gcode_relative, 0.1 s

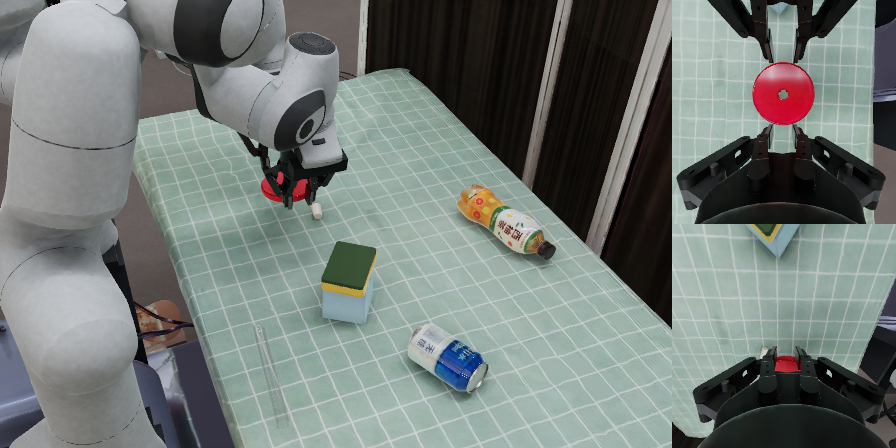R 385 135 98, -3 20 -98, -100 -3 2, 30. L 380 258 93, 0 -21 -98, -100 -4 1, 30. Camera 77 -880 901, 27 73 -63, 94 -35 0

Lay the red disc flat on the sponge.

T1 G91 G1 X1.7 Y-15.8 Z11.3 A0.0 B0.0 C0.0 S29.6
T2 G91 G1 X1.6 Y-16.1 Z11.4 A0.0 B0.0 C0.0 S30.4
